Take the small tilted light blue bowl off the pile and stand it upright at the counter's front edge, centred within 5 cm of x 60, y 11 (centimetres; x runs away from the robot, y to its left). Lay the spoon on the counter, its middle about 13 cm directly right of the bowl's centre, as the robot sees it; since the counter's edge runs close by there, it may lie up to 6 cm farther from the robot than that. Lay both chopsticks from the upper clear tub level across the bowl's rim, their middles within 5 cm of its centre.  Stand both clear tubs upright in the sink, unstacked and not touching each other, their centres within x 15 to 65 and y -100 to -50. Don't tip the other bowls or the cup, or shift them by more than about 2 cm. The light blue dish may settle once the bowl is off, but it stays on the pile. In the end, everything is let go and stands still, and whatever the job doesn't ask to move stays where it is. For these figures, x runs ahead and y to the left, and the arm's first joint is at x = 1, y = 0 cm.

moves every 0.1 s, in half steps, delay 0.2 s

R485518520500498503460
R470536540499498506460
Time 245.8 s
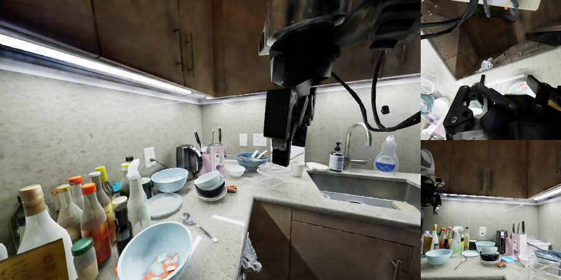C508 R532520309504599514427513433088e632447238

R457552558498496507460
R463548556499498506460
R461552563498496504465
R457552568499494506474
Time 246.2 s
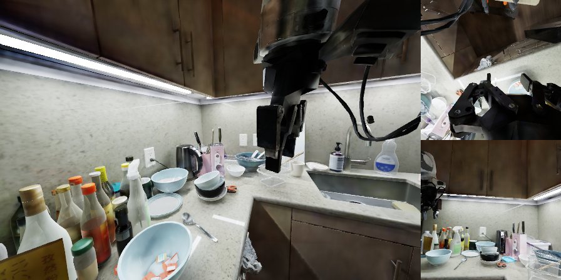C508 R528524312502599514427511432062e630446241

R454552576501494507483
R463542566501494507493
R462542567499494506500
R457544571501494507500
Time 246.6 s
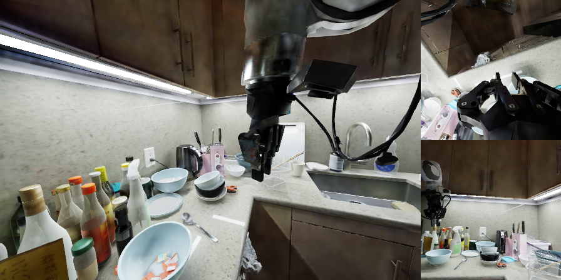C508 R523531318499599513427508432031e624443246

R449546577501494507500
R458538565501494504500
R456542569501494504500
R451544573502492506500
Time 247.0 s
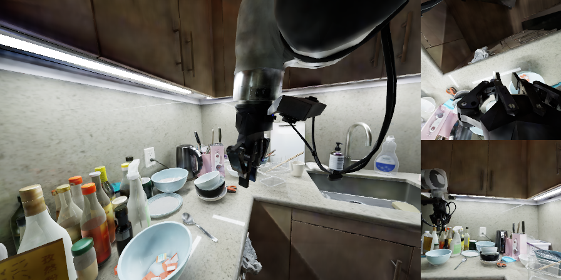C508 R518538326495599512428504431031e618442253

R446548580503492507500
R457540568502494506500
R456542569501494504500
R451544573501494507500
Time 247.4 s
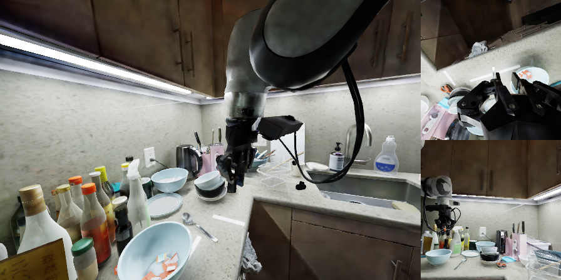C508 R512546335491599511429502430031e610442262

R446548580501492507500
R456540569502494506500
R454546571502494506500
R451548573502492506500
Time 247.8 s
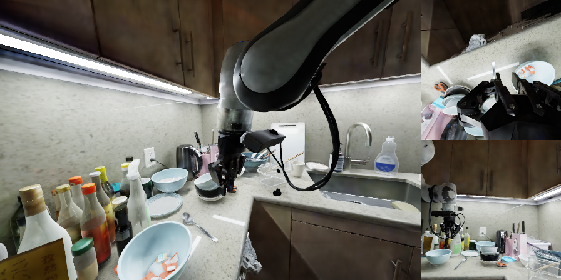C508 R506552342488599510430499429031e604443271

R446552577502492509500
R454542568502494506500
R454550568502494506500
R450554569502494506500
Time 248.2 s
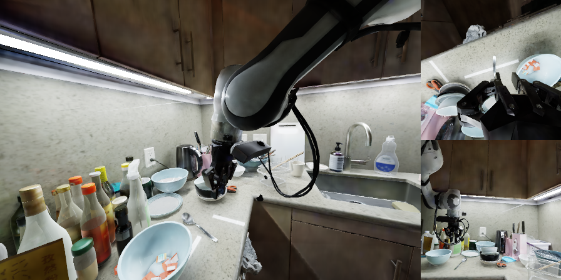C508 R501559349485598509431496428031e598446279

R445560572502492509500
R456548564502494506500
R457556561502494506500
R454562558502494506500
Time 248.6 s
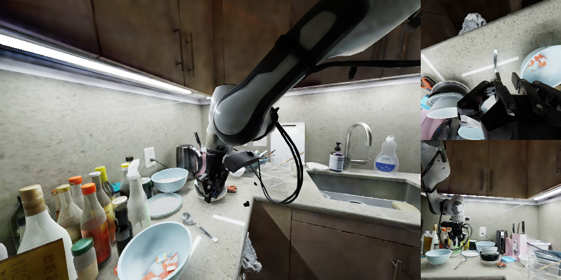C508 R495568357482598508432493427031e591450288

R451566557503494507500
R458556552502494506500
R462554549504494505500
R467546542504494505500
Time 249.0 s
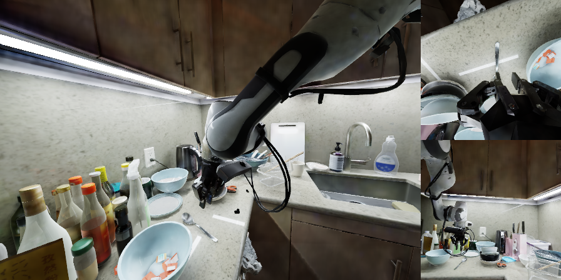C508 R490577362479598507433491427031e586456296

R471540537504494505500
R475534533504496505500
R478528530505496503500
R481522528505496503500
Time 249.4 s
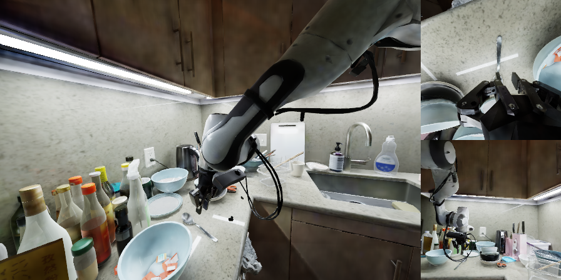C508 R486584365477597506434489426031e581461301

R483518527505496503500
R485516525504496502500
R485516525504496502500
R486516524504496502500
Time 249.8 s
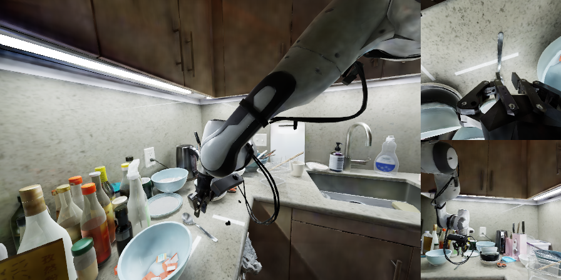C508 R484588367476597506434489426031e580464304

R488512523504496502500
R491506520507496502500
R492502519507496502500
R494498518506496501500
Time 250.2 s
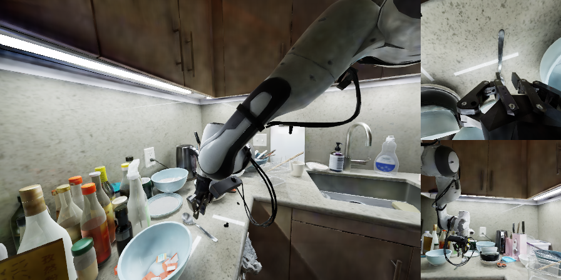C508 R483590368476597506434488426031e578466305

R495498517506496501500
R495498517506496501500
R496500514
R498500510
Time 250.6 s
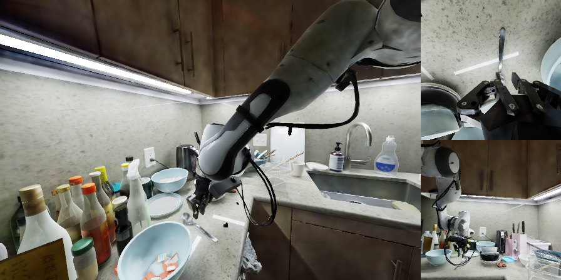C508 R482591368476597506434488426031e578466306

R498502504
hold
hold
hold
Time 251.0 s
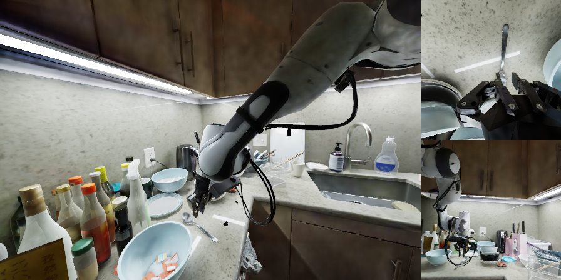C508 R482591370475597508435490425031e578467306

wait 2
R497518497
R496536498
R496536498
R494542499
R496540501
R494534502
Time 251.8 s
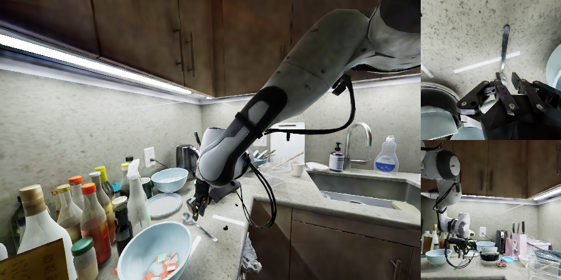C508 R482593370475597508436490424031e577468307

R494530502
R494526502
R494522502
R497520503
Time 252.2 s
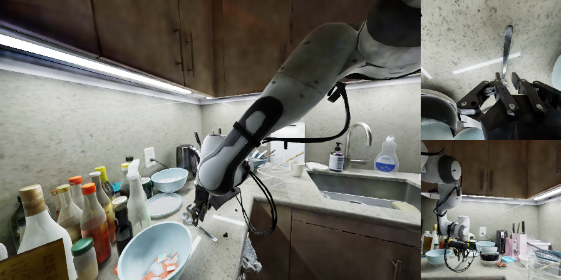C508 R481600370475597508436490424031e575471309

R497518503
R497514503
R497512503
R496510501
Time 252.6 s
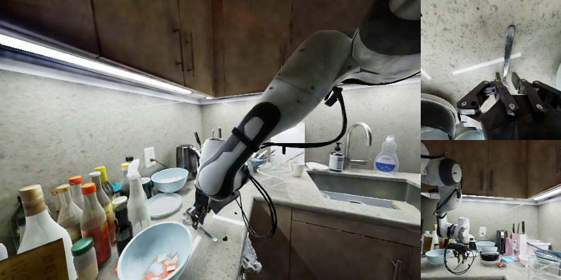C508 R481603370475597508436490424031e574473310

R497508500
R498508501
R498508501
R500508500
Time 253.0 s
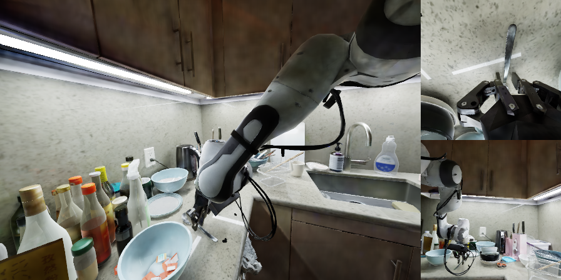C508 R480604370475597508436490424031e573474310

R500508500
R500508500
R500508500
R500508500
R500508500
R500508500
R500504500497504500468
R500500500497504500468
R500500500497504500470
R500500497497504500480
R501500494497504500489
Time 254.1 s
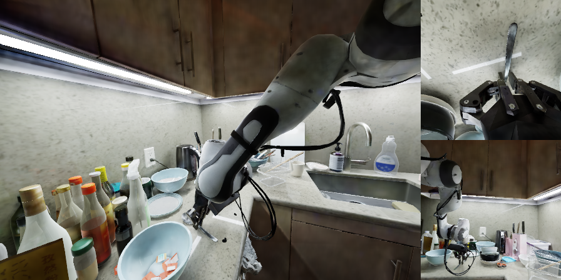C508 R480604370475596508436490424019e573474310

R501500494497504500491
R509478498499502498491
R517456499499502498491
R543440506500514497491
R571424512502528496491
R595432513501542494491
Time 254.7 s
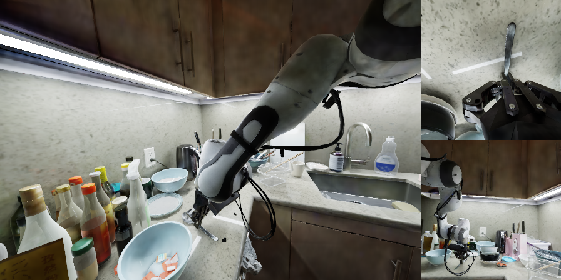C508 R480603371475596509435490424008e573474310

R607444506501550492491
R608460500500554490491
R604470498501556492491
R603476507501556492491
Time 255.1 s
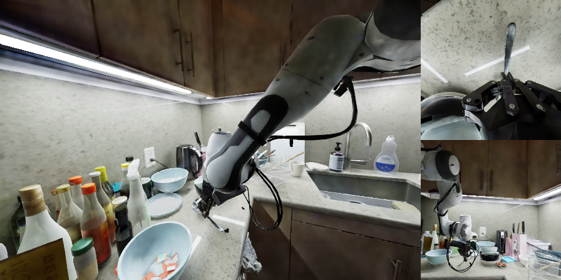C508 R488597376478597514424492436008e576469307

R605478515502556493491
R583480510502540496491
R579482518502536496491
R577484525500534497491
